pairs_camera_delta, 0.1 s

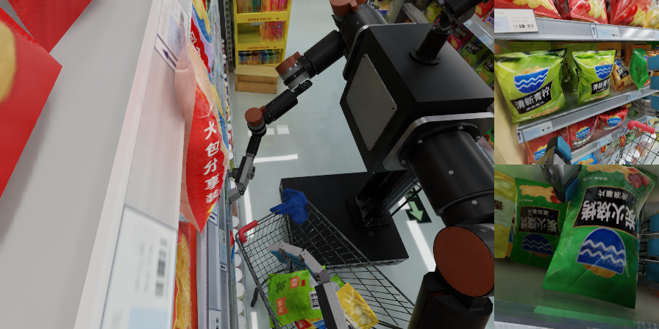R -129 71 1132, -97 -13 22, 25 -57 78, 85, tips -100 -47 146, -131 -156 145, -99 -168 142, -70 -182 139. L 89 351 632, -92 29 26, -23 -94 25, 144, tips -104 36 147, -157 205 127, -127 222 126, -94 234 127. Camera 583, 0 -57 -83

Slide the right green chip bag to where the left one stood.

R: position x=+1 y=+3 z=-2 rotation rx=+0.0 ry=+0.0 rz=-0.3 grip=-1 thumb thumb_x=+0 thumb_y=+0 thumb_z=+0 index index_x=+0 index_y=+1 index_z=+0 middle middle_x=+0 middle_y=+0 middle_z=+0 ring ring_x=+0 ring_y=+0 ring_z=+0 | L: grip=+1 thumb thumb_x=+0 thumb_y=+0 thumb_z=+0 middle middle_x=+0 middle_y=+0 middle_z=+0 ring ring_x=+0 ring_y=+0 ring_z=+0
